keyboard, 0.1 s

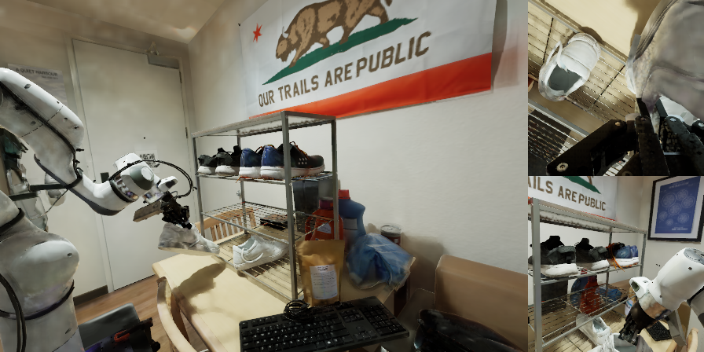R -331 286 829, 43 85 32, -89 33 31, 11. Camera 527, -1 12 99, 100 7 0

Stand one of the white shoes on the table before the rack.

> d1 f3 w2 i1 q4 j2 x11
